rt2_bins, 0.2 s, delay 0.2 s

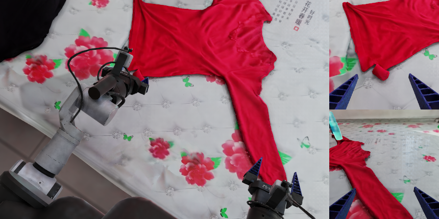R 445 -217 167, 95 14 -27, 14 -99 -1, 103. L 483 328 107, 74 7 -67, 13 -99 4, 93. Camera 143 -14 1185, 25 16 -95, 54 -84 0

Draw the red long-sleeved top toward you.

0 128 128 128 128 128 128 0 141 148 110 127 151 142 26
